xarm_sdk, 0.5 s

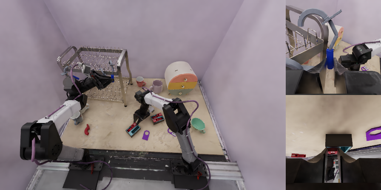R 264 20 44, -24 23 -94, -68 -73 0, 22. L 392 166 351, 53 -83 18, -85 -51 16, 15. Camera -91 -47 801, 63 4 -78, 4 -100 -1
right.set_servo_cartesian([264.1, 20.3, 44.2, -179.9, 19.2, -42.9])
right.set_gripper_position(213)
left.set_servo_cartesian([392.0, 166.3, 351.1, 40.4, -76.0, 81.3])
left.set_gripper_position(141)

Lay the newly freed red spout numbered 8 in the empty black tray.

right.set_servo_cartesian([262.7, 21.2, 42.0, -179.8, 19.7, -42.7])
right.set_gripper_position(106)
left.set_servo_cartesian([391.9, 166.3, 350.3, 41.0, -76.0, 80.6])
left.set_gripper_position(0)
